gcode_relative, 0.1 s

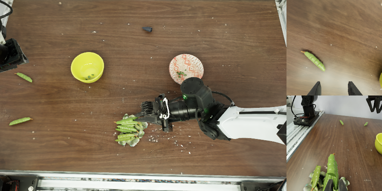R 203 2 96, -9 95 -31, 99 12 8, 6. L 376 392 100, 26 -7 -96, 37 -92 16, 35. Camera 31 -19 726, 36 2 -93, 3 -100 -1

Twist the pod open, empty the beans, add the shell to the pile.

T1 G91 G1 X-5.6 Y-3.7 Z-11.3 A-0.7 B2.3 C-0.4 S2.9
T2 G91 G1 X0.6 Y2.1 Z-7.0 A1.9 B0.9 C8.5 S36.0
